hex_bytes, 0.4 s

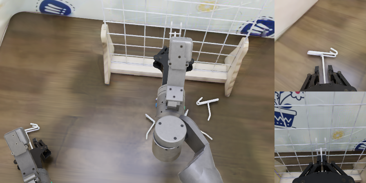R 87 677 441, 11 21 97, 99 -2 -11, 3. L -286 887 262, -37 56 74, 89 0 45, 22. Camera 905, 0 90 43, 100 0 0

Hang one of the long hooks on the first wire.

7557F682480E86580FFFF7FE7F980D81180980DFFF
